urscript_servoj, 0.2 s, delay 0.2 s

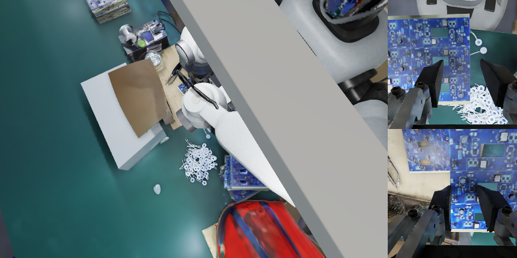R joints -81 -84 54 130 13 32 -22, 281 -121 174, 0 -2 -100, -15 99 -2, 30. L joints 119 65 -96 -111 -43 -14 75, 264 16 206, -33 -5 -94, -14 99 -1, 44. Camera 451 160 912, -11 -21 -97, -88 47 0
servoj([-1.4054, -1.4633, 0.9341, 2.2613, 0.2280, 0.5529, -0.3901]) # right
rq_move(178) # right
servoj([2.0781, 1.1359, -1.6749, -1.9303, -0.7532, -0.2474, 1.3141]) # left
rq_move(141) # left

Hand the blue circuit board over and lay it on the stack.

servoj([-1.4181, -1.4422, 0.9461, 2.2608, 0.2277, 0.5446, -0.4030]) # right
rq_move(255) # right
servoj([2.0773, 1.1359, -1.6751, -1.9302, -0.7551, -0.2495, 1.3128]) # left
rq_move(139) # left
